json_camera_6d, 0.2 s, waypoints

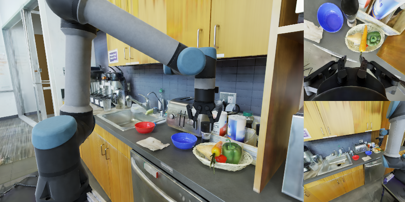R 207 103 639, 2 98 18, 89 6 -45, 47. Camera 416, -2 -98 -19
{"arm": {"position": [0.207, 0.103, 0.639], "rotation": [0.455, -0.174, 0.873, 0.890, 0.063, -0.451], "gripper": 0.047}}

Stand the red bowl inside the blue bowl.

{"arm": {"position": [0.193, 0.096, 0.750], "rotation": [0.453, -0.181, 0.873, 0.891, 0.062, -0.449], "gripper": 0.047}}
